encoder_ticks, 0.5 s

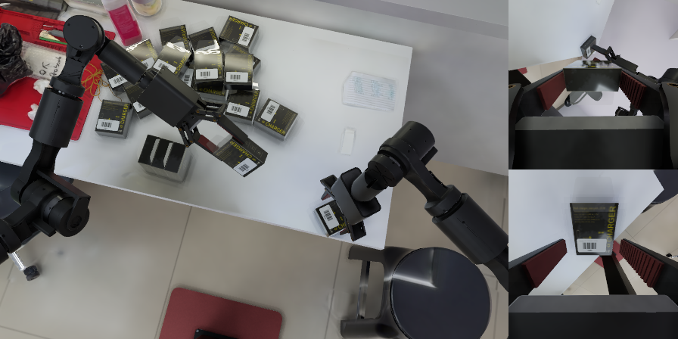R joints -43 47 56 -97 74 98 109, 433 -247 58, -4 5 -100, -77 -63 0, 84. L joints 18 99 -122 -50 -49 106 -47, 495 12 201, -29 -85 -44, 35 -52 77, 74. Camera 208 -105 1130, 26 6 -96, 23 -97 0
1559,2579,2682,950,2885,3163,3292,84,2253,3173,661,1479,1488,3255,1515,74

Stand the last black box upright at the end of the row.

1538,2592,2670,961,2859,3135,3282,86,2241,3170,752,1462,1530,3283,1665,69
